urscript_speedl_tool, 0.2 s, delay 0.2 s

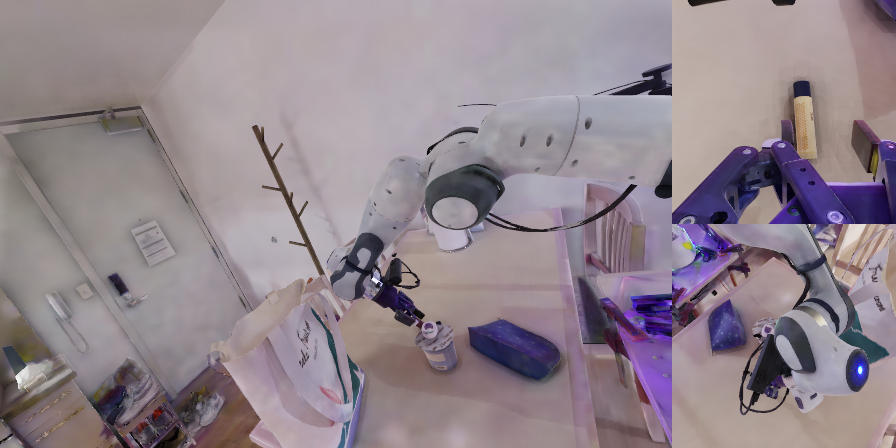R 49 571 786, 54 83 -16, -21 -6 -98, 48. Camera 613, -9 23 97, 92 39 0

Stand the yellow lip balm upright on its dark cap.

speedl(in_tool([0.002, 0.000, 0.002, 0.00, 0.01, -0.01]), a=5)
rq_move(116)
